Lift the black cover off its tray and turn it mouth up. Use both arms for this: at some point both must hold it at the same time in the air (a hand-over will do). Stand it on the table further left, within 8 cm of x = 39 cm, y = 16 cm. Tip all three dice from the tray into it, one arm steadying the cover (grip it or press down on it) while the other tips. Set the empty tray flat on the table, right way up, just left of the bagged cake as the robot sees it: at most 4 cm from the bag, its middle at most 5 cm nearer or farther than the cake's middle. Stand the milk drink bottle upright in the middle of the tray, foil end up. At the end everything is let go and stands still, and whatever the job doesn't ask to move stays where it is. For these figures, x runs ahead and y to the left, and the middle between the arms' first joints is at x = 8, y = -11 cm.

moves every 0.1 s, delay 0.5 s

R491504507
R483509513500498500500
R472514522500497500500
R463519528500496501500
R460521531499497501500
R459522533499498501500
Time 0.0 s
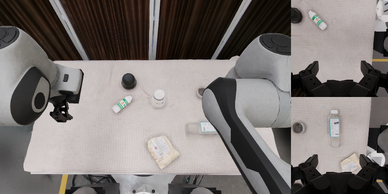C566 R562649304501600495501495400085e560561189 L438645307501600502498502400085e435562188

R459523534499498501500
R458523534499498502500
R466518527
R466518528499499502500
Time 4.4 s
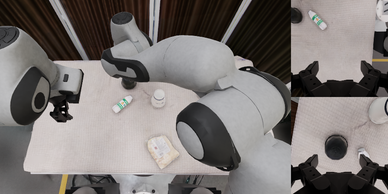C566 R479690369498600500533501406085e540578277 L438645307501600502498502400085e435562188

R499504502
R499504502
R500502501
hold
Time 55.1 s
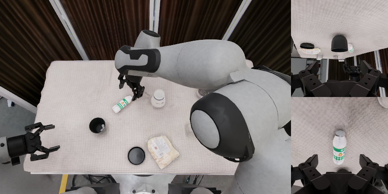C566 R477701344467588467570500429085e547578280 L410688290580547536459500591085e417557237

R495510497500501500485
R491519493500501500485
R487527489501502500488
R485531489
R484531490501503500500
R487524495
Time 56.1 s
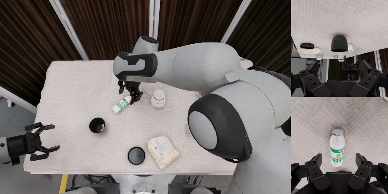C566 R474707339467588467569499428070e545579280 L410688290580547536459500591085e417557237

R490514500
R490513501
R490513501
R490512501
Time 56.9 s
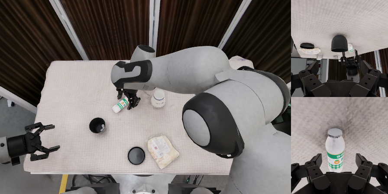C566 R472713337466588467568499427070e544581282 L410688290580547536459500591085e417557237

R492507503
R492507503501502501460
R492507503501502501460
R493506502500501501460
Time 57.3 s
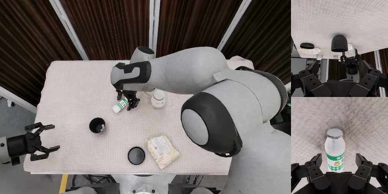C566 R472715336466588467568499427070e543582282 L410688290580547536459500591085e417557237

R495504501500501500460
R496502502500501500460
R498500503500500500463
R498500503500500500465
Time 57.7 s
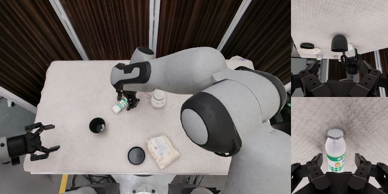C566 R471715337466588468567500426062e543582283 L410688290580547536459500591085e417557237

R499500503500500500465
R499500503500500500465
R499500503
R499500502
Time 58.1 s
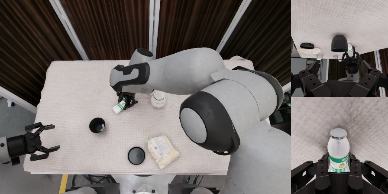C566 R470717336465588469567500425035e543583283 L410688290580547536459500591085e417557237

hold
hold
hold
hold
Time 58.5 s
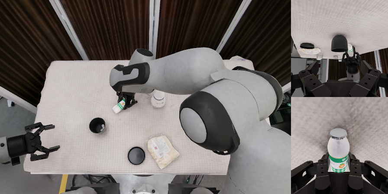C566 R470717337465588469566500425035e543583283 L410688290580547536459500591085e417557237

hold
hold
R501489499
R501477499
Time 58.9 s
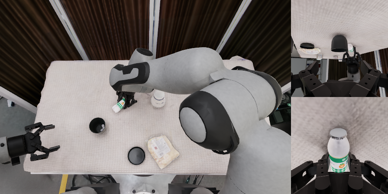C566 R469717337465588469566500425035e543583283 L410688290580547536459500591085e417557237

R502459496500501497490
R505441492500502495490
R510444482501506488490
R514453472502509482490
R518469462502511478490
R521482457502512476490
R524488457502513475490
R526490459503514475490
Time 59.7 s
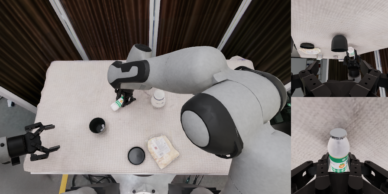C566 R468707338467589470564498423035e542579279 L410688290580547536459500591085e417557237

R526489461503515476490
R526487462503515476490
R526486463503515476490
R525486464503514476490
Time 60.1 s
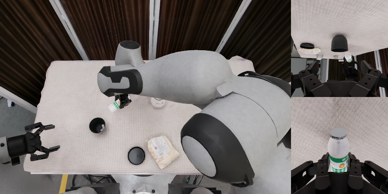C566 R469701329484595474554486417035e539572270 L410688290580547536459500591085e417557237

R525486465503514476490
R524486465503514476490
R524487465503514476490
R523487466504515476490
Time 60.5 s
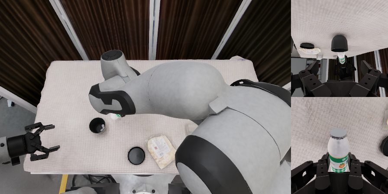C566 R472701320504597477537477410035e536569264 L410688290580547536459500591085e417557237

R521486468504515477490
R520486469503514477490
R519485470503514476490
R518487471503514476490
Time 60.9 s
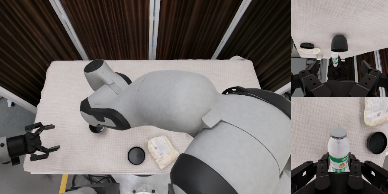C566 R476699311522595477520473406035e533568260 L410688290580547536459500591085e417557237

R516489472502514476490
R515491472502514476490
R514492472502514476490
R514493472502514475490
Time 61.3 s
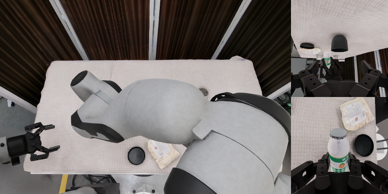C566 R481697299542587475498474403035e529568257 L410688290580547536459500591085e417557237

R513492472502514475490
R513492471501515475490
R512491470501515476490
R510491469500515477490
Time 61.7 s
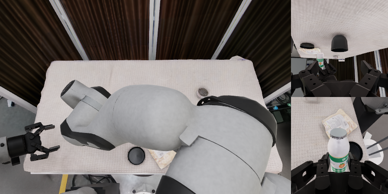C566 R484695290557576471479480404035e525570257 L410688290580547536459500591085e417557237

R508498473500514481490
R505505478499511485490
R504509483498509489490
R503506487498507492490
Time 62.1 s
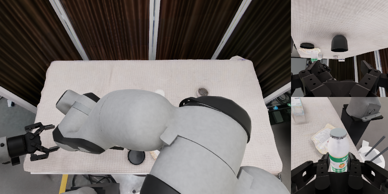C566 R488694282570562465463491408035e519574258 L410688290580547536459500591085e417557237

R502504491497505495490
R500501493497504497490
R500500494497504498490
R500500494498504498490
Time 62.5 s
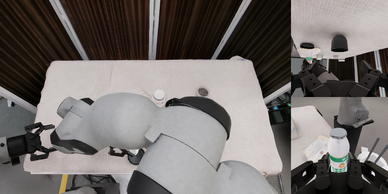C566 R490696276576551460453500412035e515579260 L410688290580547536459500591085e417557237

R500501493498503499490
R500503493497503499490
R499502493497503499490
R499500494498503500490
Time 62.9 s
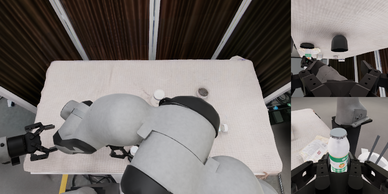C566 R491700275577548458451501413035e512582262 L410688290580547536459500591085e417557237

R499498495498503500490
R499496495498503500490
R499496495498503501490
R499495494498503501490
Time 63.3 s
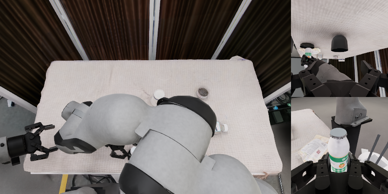C566 R491702275577547458451501413035e511584263 L410688290580547536459500591085e417557237

R500495495
R501495497
R501495498
R502495499
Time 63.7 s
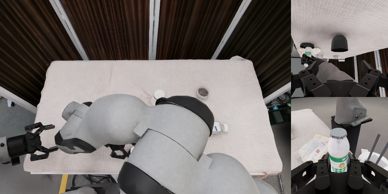C566 R491702275577547457450501413035e511584263 L410688290580547536459500591085e417557237

R502496499
R502496499
R503497499
R503498499
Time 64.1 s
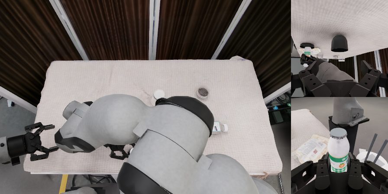C566 R490702274576547455448501414035e511584263 L410688290580547536459500591085e417557237

R503500499
R503501499
R502501499
hold
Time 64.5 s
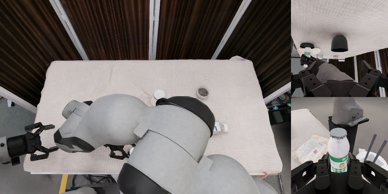C566 R490701274575547454448500414035e511584262 L410688290580547536459500591085e417557237

hold
hold
hold
R501504500
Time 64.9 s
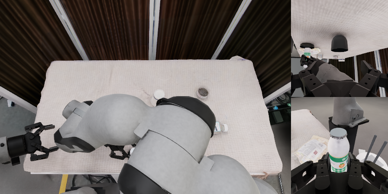C566 R490701274576547454449499414035e511584262 L410688290580547536459500591085e417557237

R502507499
R502510498
R502512498
R501513499
R500513500
R499513501
R498513501
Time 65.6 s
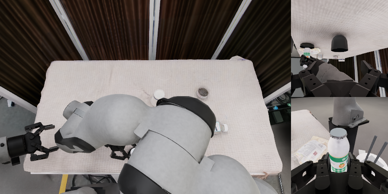C566 R491701273576546454449499414035e511584262 L410688290580547536459500591085e417557237

R497512501
R497511501
R497511502501500500540
R497510502501500500540
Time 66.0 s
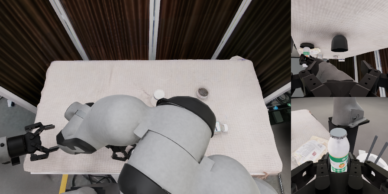C566 R492702273576546454449499414035e511584262 L410688290580547536459500591085e417557237

R497510502501500500540
R497509502501500500532
R489501507501500500522
R481492512501500500512
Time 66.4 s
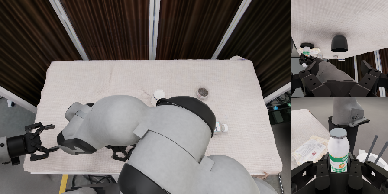C566 R492703272576546454449499414035e511584262 L410688290580547536459500591085e417557237

R474477516501500500513
R471464518500500499510
R475450515500500498510
R479441512
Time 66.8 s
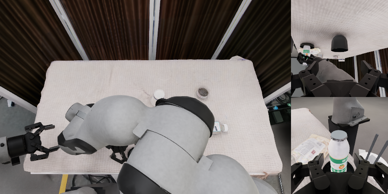C566 R492705272576547454449499414072e511584262 L410688290580547536459500591085e417557237

R485443508
R490447505
R495462502
R498475500
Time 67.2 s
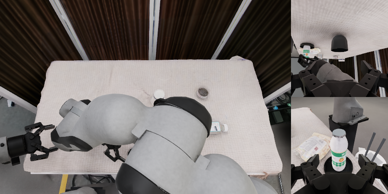C566 R485698277575548455449500414085e510585262 L410688290580547536459500591085e417557237

R500485498
R501490497
R501491497
R501491497
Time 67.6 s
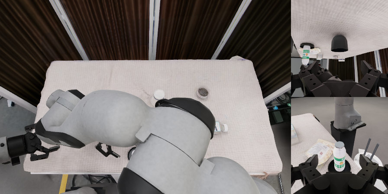C566 R481685280576548456449501414084e511583261 L410688290580547536459500591085e417557237

R501492498
R500493500
R499495500
R499497500
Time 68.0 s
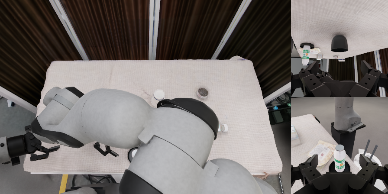C566 R481684280576548456449501414084e512582260 L410688290580547536459500591085e417557237

hold
hold
hold
hold
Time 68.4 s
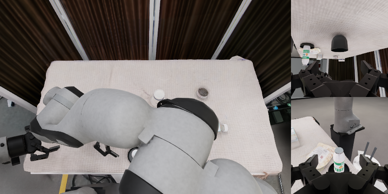C566 R481682279576546455449501414084e512582260 L410688290580547536459500591085e417557237

hold
hold
hold
hold
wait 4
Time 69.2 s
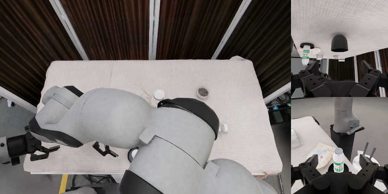C566 R481681279576547455449500414084e512581260 L410688290580547536459500591085e417557237

hold
hold
hold
hold
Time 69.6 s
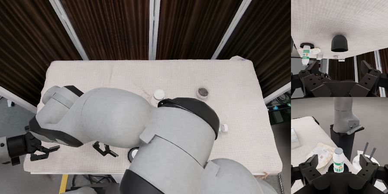C566 R481681279576547455449500414084e512581260 L410688290580547536459500591085e417557237

done
